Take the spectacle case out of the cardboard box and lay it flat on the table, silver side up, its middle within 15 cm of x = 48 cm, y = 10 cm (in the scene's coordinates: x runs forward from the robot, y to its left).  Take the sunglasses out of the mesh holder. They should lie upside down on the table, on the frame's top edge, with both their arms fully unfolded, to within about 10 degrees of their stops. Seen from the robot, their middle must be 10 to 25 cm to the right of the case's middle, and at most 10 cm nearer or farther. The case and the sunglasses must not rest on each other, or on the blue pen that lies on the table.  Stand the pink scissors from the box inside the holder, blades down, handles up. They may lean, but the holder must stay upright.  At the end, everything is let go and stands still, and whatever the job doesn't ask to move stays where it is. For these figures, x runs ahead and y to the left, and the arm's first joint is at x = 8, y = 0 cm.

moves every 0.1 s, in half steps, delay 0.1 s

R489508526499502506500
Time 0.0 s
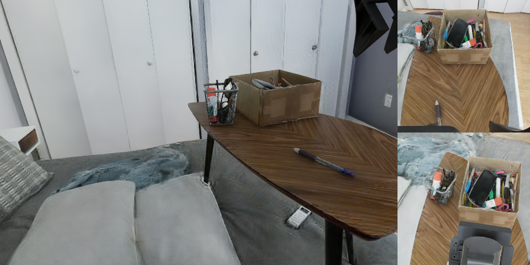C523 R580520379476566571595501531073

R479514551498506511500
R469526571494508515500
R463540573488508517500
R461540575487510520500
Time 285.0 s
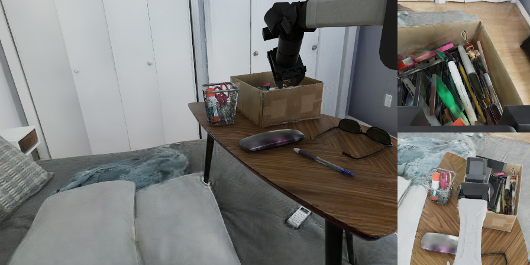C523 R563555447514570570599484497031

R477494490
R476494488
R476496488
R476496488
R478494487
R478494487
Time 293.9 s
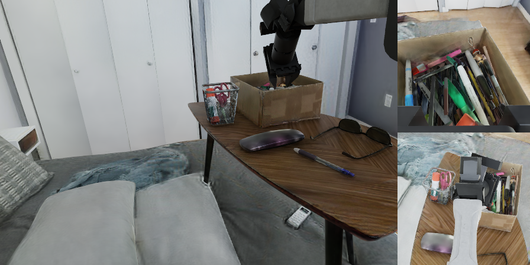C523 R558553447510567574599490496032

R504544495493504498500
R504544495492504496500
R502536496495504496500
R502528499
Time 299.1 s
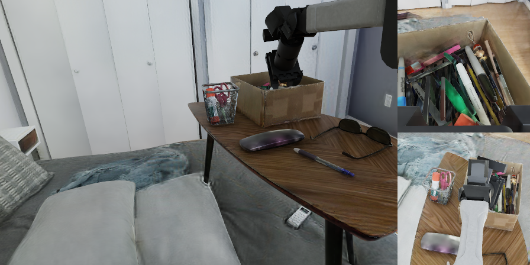C523 R560558450507569572600492498034

R506500501
R506500501
R506498498
R506498498
R506498498
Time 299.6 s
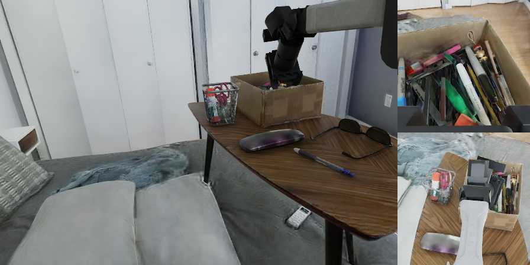C523 R560558450507568573600493498034

R506498498
R506498498
R506498498
R506496498
R506498498
R506498498
R506498498
R506492498
R506486498500502497500
R504480499502502499504
R503474500503504498500
R501472502507508500500
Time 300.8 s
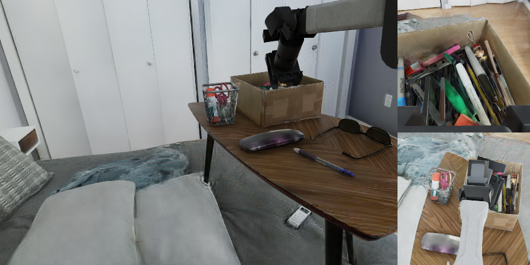C523 R561558450508569572600492497036

R499466506511514502500
R497466502512522503500
R497464502515526504500
R492462506518528507500
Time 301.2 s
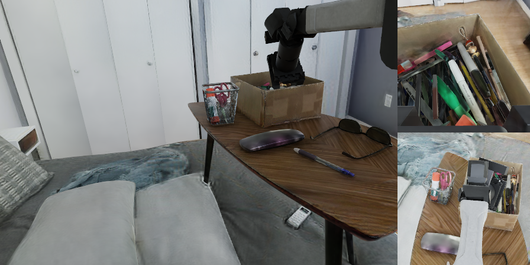C523 R563559449514569571599490491038

R488460507519530508500
R482458503520530510504
R480460503520530510500
R474462502517522510500
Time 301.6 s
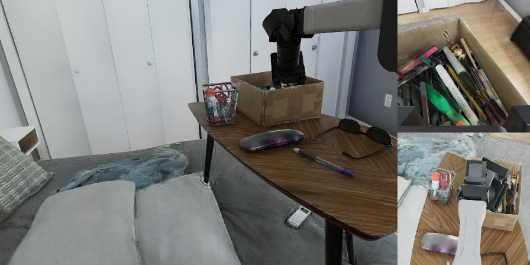C523 R565557449525566571597490476039

R474464505516512511500
R471466505513506510500
R468468501510502510500
R467468503510500510500
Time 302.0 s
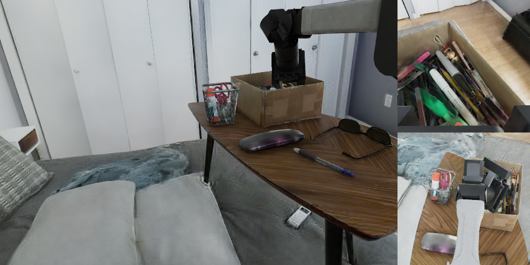C523 R566557449530564571594491468040

R467468503510498510500
R470470503510498507500
R478472504508498507500
R490474507506498505500
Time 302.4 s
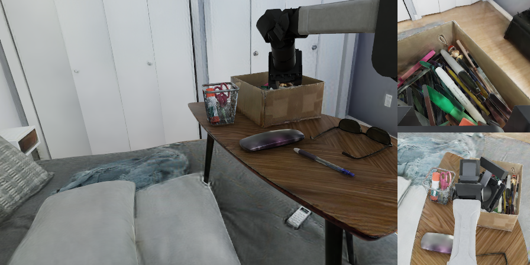C523 R563556448529564571594493468040

R500474510508500504500
R502486506
R504490502
R506494498
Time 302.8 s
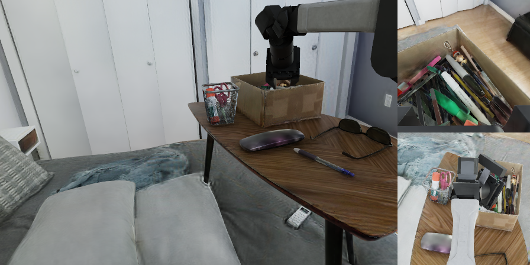C523 R561554449528562574595496468040

R506494498
R505494496
R503494498
R502492499
R500492500
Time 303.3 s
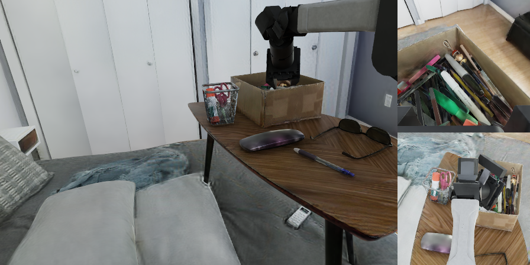C523 R561554449528562574595495468040

R499492498
R499492498
R500492500
R500492500
R500492500
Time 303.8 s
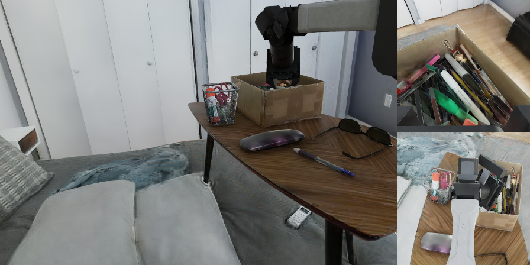C523 R561554449528562573595495468040

R498492501
R498492501
R501494502
R501494502
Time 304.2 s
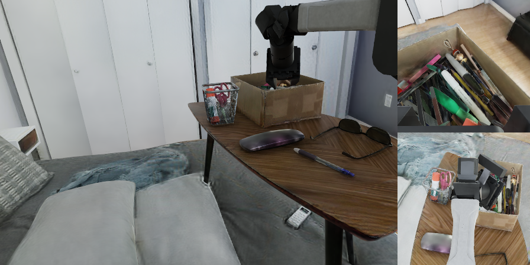C523 R561554449527562573595496468040

R501494502
R501490502499498498500
R503484500497496500500
R498482504499490498500
R497508502493486498500
R498528494487480492500
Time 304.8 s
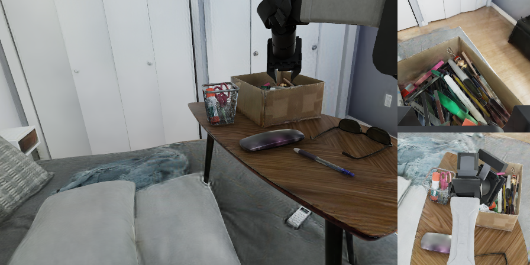C523 R561548448525562575596496471040

R500526493486476491500
R504524492486474491494
R505514494486472491494
R506506495487472492492
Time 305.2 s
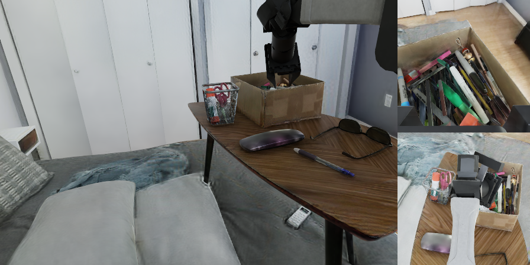C523 R559551446519566573598491484034

R508502494488470491500
R508504497491478494500
R507506500494484495500
R507514502496492498500
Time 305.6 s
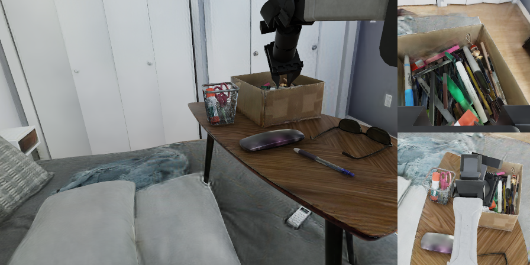C523 R559551445511569571599487497028

R508520501
R511522502
R511522502
R512516503
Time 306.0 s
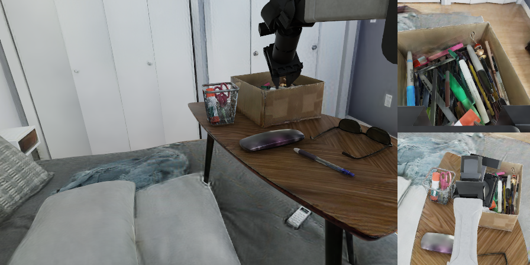C523 R559553445509570571599486501028

R512512503
R512508503
R511506504
R511504504
